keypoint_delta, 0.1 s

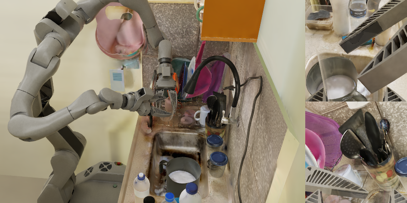R 63 834 1177, 77 44 46, 28 42 -86, 82. L 68 880 1208, 1 64 -77, -100 0 -1, 70. Camera 1246, 0 56 83, 100 0 0

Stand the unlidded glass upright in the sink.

R500500500511517465489483535 L500500500533500500467500500
